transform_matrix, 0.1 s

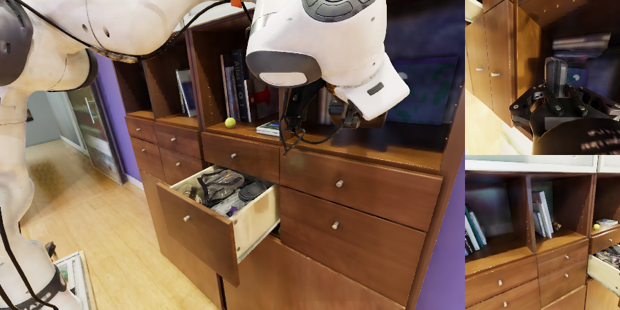R 706 -357 450, 80 27 -53, 51 15 85, 37. Camera 175 -597 571, 54 75 -37, 79 -61 -9
matrix: -0.308 0.507 0.805 0.706 0.951 0.151 0.269 -0.357 0.015 0.848 -0.529 0.450; gripper: 0.037

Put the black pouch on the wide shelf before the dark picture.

matrix: -0.193 0.520 0.832 0.768 0.981 0.100 0.166 -0.368 0.003 0.848 -0.529 0.431; gripper: 0.000
